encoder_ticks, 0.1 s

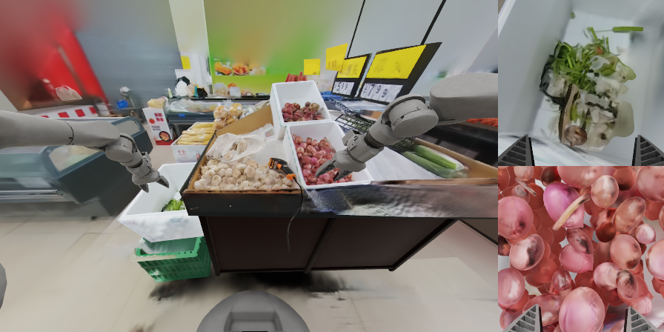R joints 109 -73 -162 -112 150 -38 -40, 546 -324 103, 45 10 -88, -12 -98 -18, 73. L joints -68 61 145 -73 -138 38 24, 625 520 -38, 38 14 -91, 35 -94 0, 90. Base. Camera 46 24 474, 84 0 -54, 0 -100 0
3284,1221,205,776,3750,1612,1588,73,1276,2737,3698,1222,481,2481,2324,90,0,0,2048

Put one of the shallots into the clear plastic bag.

3265,1208,234,779,3748,1604,1577,65,1276,2737,3698,1222,481,2481,2324,93,0,0,2048
